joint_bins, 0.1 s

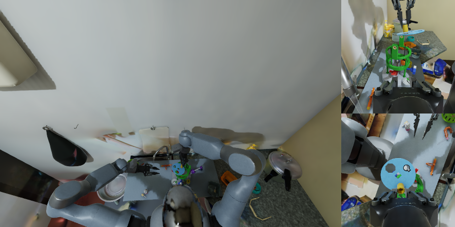R joints -89 -76 65 103 76 -18 -65, 361 -66 342, -15 3 -99, 94 32 -13, 20. L joints 97 29 -38 -112 -77 -16 45, 356 120 257, 2 -85 -52, -100 -5 4, 29. Camera -41 38 1313, 70 -3 -72, -5 -100 -1

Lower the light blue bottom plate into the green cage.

128 128 129 129 122 128 129 16 139 128 126 131 134 119 123 75
